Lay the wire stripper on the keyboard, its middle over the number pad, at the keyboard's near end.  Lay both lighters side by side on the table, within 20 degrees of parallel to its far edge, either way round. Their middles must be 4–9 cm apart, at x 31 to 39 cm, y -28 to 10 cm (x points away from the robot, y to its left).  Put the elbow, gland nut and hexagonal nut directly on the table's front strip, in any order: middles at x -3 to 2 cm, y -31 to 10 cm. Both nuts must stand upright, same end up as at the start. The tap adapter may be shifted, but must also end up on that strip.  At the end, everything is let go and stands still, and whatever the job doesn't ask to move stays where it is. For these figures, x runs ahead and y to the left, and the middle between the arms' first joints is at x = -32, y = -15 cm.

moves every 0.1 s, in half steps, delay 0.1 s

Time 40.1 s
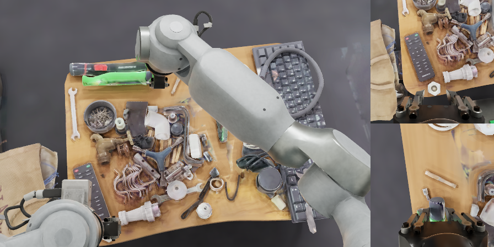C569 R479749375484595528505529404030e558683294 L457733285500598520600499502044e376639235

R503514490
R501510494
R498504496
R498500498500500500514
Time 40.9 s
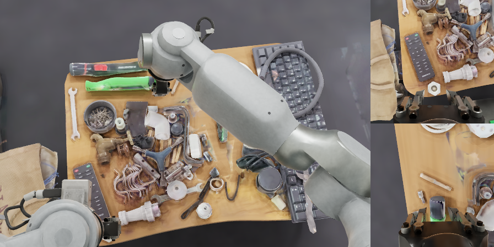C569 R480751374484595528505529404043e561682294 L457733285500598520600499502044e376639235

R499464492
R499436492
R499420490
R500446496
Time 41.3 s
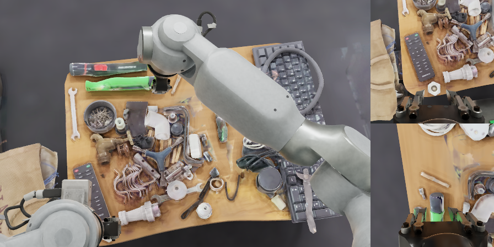C569 R481740372485595528506529404043e562681296 L457733285500598520600499502044e376639235

R492482497
R495502493
R494502495
R496502496
R496500496
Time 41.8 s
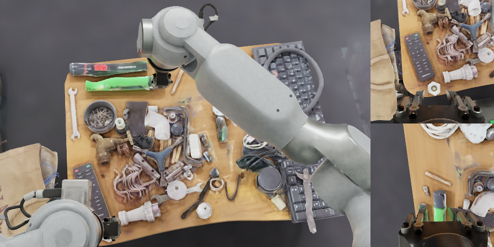C569 R481738372484595528505529404043e562681296 L457733285500598520600499502044e376639235

hold
hold
hold
hold
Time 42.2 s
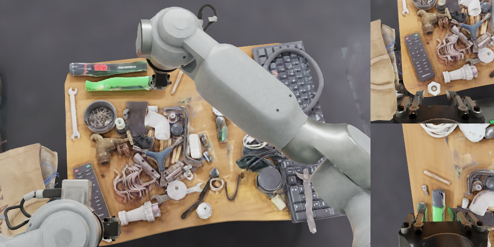C569 R480738372484595527505529404043e564680296 L457733285500598520600499502044e377639236

hold
R526488500500498500500 L508500527498488498507
R554476501500496500500 L518500552497476494507
R546482504 L512498547500482496505
R546480504500498500500 L506500541500482498500
R555476495500494500500 L512502541496474496500
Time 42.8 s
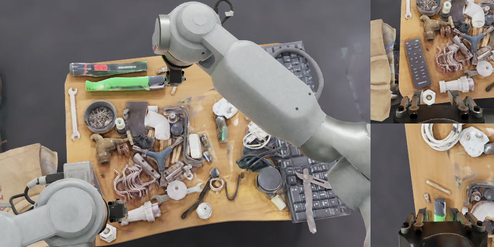C569 R488734371483595527508528404043e572679297 L460733292501598517599497516050e379640242

R560476501e564482504 L512500543499476494500
R562480499500496500500e566480502 L510500545499476494500
R570480498500494498500 L514502545497474494500
R562484497500494498500 L512504543496478496500
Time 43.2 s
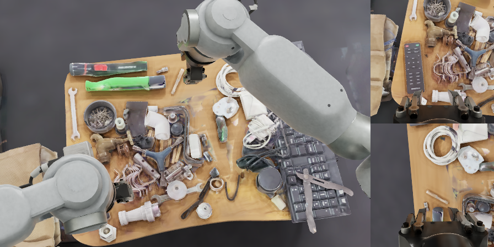C569 R501729371482595526511528405043e583677296 L463733301502599515594493534050e382641248

R561484493 L510504543496476496500
R565486488500494500500 L512504545497472494500
R561490491 L510504541497476494500
R563490492500496500500 L510506541496476496500
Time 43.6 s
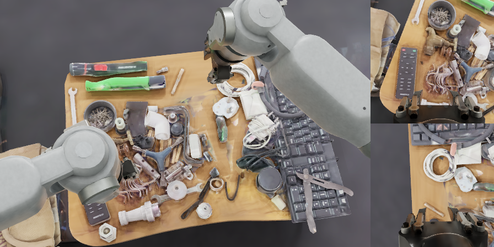C569 R513726370481595526514529405043e594676294 L465734308504599513586490550050e385643254

R568490484500494500500 L514506545497474494500
R563492488 L515504539497478494500
R563494488500496500500e556488479 L510504541496476496500e519532518
R566494484500494500500e559486473 L516506546497472494500e522540520
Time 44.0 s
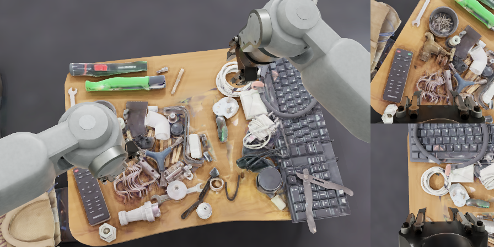C569 R523724367479595525518529406043e604675289 L467734316505599511576489564050e389646259

R567496490 L515506539497476494500
R564494486500496498500 L513506539497476494500
R568492484500494500500 L514506543497472494500
R563494488500496500500 L513508539496476496500e525544512
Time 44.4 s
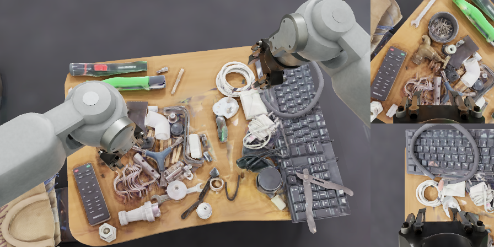C569 R536723364479595524522529407043e614673284 L470735324508599509563488577050e393652262

R563494488500496500500 L513508539497476494500e527552510
R568492484500494500500 L518508542495472492500
R563494490 L513506539497476494500
R563492490500496498500 L513506539497476494500e529538513
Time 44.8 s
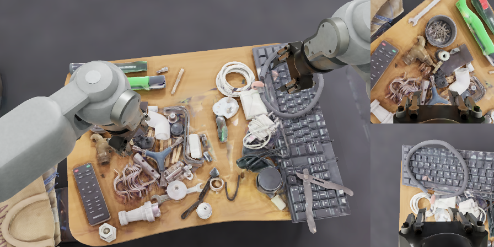C569 R549722361479595524525529407043e623671277 L473736332511599509549487586050e398658265

R566492484500494500500 L512510543495472493500e535548513
R563494488 L515508537495476493500
R557496491500498498500e525500470 L511508537496478496500
R547496490e518502474 L511508535496478496500
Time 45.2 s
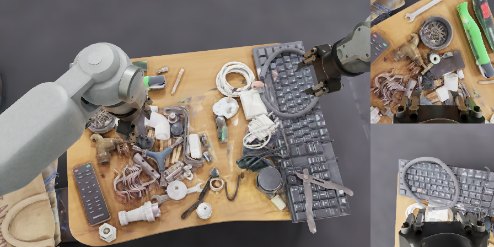C569 R560720359478595523528529408043e629668271 L475737340513599508533489594050e404664268

R541494492500498500500 L513508531496480496500e531536509
R533494493 L510508527498484496500e530538503
R527498494 L512508519498492496500
R518500496500498500500 L506506519
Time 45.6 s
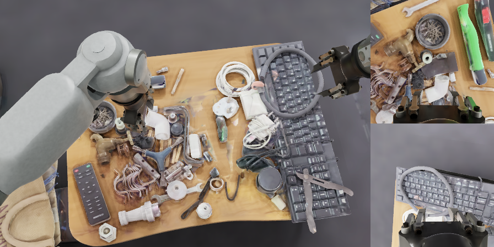C569 R567719357478595523529529409043e632668267 L477738345515599507523489597050e408668270

R514500495 L505504516
R512500497 L505502516
R512500497e499510494 L505502514500498500500e518516504
R510500497e499512494 L505502514e518518504
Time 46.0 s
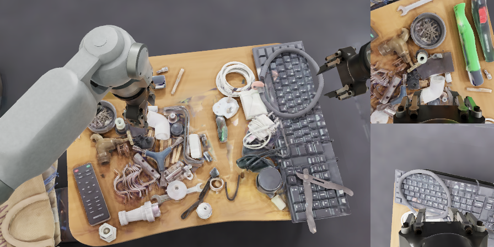C569 R569719357478595523530529409043e634667266 L478738348514599508523489597050e411669271

R506500499 L507506511
R506500499 L505506510
R506500497 L503504506
R504500496
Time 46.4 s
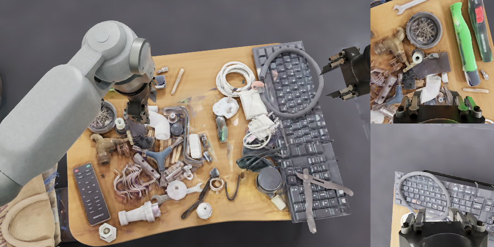C569 R571719357477595523530529409043e634668265 L479739349515599507522490597050e413671272

hold
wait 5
L502520498498504500500
L502540496496510502500
L501552494496506502500
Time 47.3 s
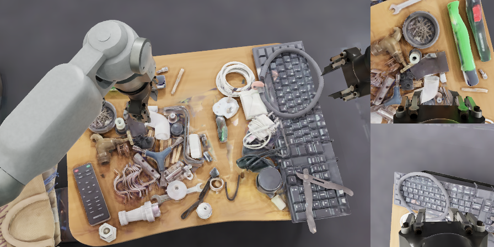C569 R571719356477595523530529409043e634668265 L479742350515599506526490596050e414672272

L499550494
L496538496
L499528494e511524491
L500514496498500500460e509520493
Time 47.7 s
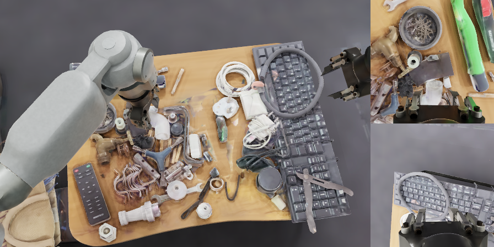C569 R571719356477595523530529409043e634668265 L479750350514599506526490596050e416674272

L505506494498500498460
L500500498500500500461
L500502498500500500467
L500502496500500500467
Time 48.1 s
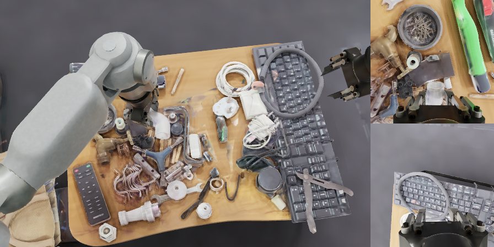C569 R571719356477595523530529409043e634668265 L479750350515599506526491596034e417676271

L498502496498500500467
L498482498
L498462498
L500426504
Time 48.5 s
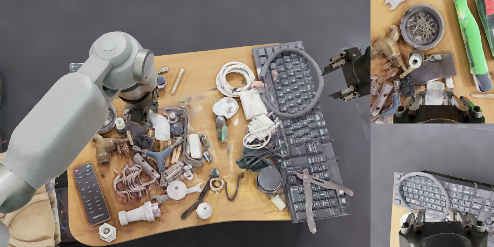C569 R571719356477595523530529409043e634668265 L479747349515599504526492596034e416674272

L502404504
L501434506
L500478504
L499506494
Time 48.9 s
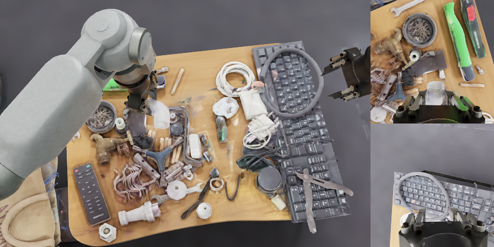C569 R571719356477595523530529409043e634668265 L479735350515599505526491596034e414669274

L498502496
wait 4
L522498480502508498490
L544494462502518498490
L556492453502530496490
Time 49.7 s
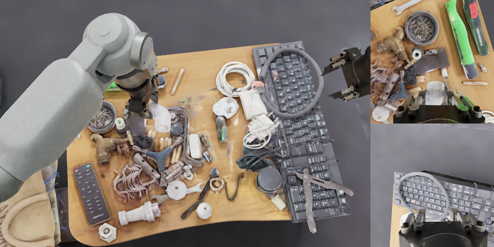C569 R571719356477595523530529409043e634668265 L483735346516599505531491595034e414669273

L556490455502538496490
L554494457502540496490
L552496458504540496490
L554494457505540494490
